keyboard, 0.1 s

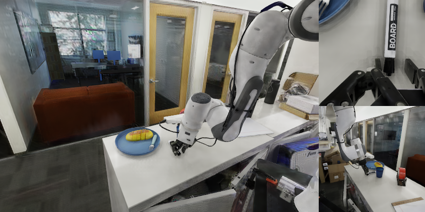R 115 523 649, -14 95 29, 91 1 41, 38. Camera 541, 1 39 92, 100 -3 0

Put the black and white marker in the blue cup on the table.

-
